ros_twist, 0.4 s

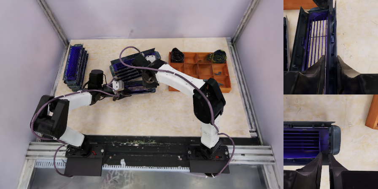R 316 -23 127, 46 4 -89, 10 -99 1, 11. L 285 87 105, 15 -94 -30, -98 -11 -16, 18. Camera -184 -40 956, 48 6 -88, 3 -100 -6

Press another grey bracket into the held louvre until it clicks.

right_twist: {linear: {x: -0.003, y: 0.000, z: -0.005}, angular: {x: 0.00, y: 0.02, z: 0.00}}
right_gripper: {position: 0.005}
left_twist: {linear: {x: 0.001, y: 0.001, z: -0.002}, angular: {x: 0.01, y: 0.02, z: 0.01}}
left_gripper: {position: 0.000}
